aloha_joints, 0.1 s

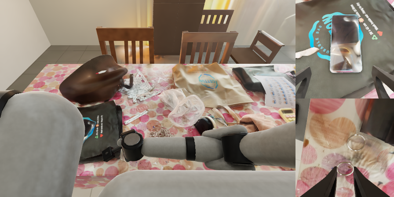R joints -23 1 -83 -88 -55 62 -77, 330 129 25, -3 -2 -100, 93 37 -3, 23. L joints -15 99 -63 -104 66 -23 -10, 355 426 112, 68 -22 -69, -30 -95 1, 88. Torso joints 698. Base. Camera 64 61 658, 70 0 -71, 1 -100 0
[-0.253, 1.736, -1.104, -1.818, 1.150, -0.399, -0.169, 0.98, -0.403, 0.014, -1.456, -1.542, -0.961, 1.085, -1.350, 0.26, 0.698, 0.000, 0.000, 0.000]

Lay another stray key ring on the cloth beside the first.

[-0.253, 1.736, -1.104, -1.818, 1.150, -0.399, -0.169, 1.00, -0.381, 0.006, -1.447, -1.514, -0.964, 1.067, -1.329, 0.20, 0.698, 0.000, 0.000, 0.000]
